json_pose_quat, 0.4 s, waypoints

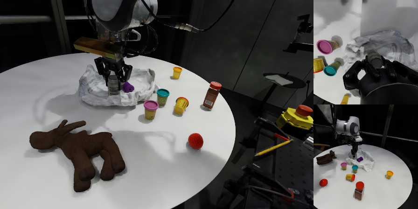R 704 137 57, -1 -1 -100, 95 31 -1, 46. Camera 287 464 351, 45 -69 -57, -78 -61 13
{"arm": {"position": [0.704, 0.137, 0.057], "rotation": [0.001, 0.589, 0.808, -0.008], "gripper": 0.046}}

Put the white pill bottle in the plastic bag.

{"arm": {"position": [0.707, 0.138, 0.053], "rotation": [0.000, 0.586, 0.810, -0.001], "gripper": 0.006}}
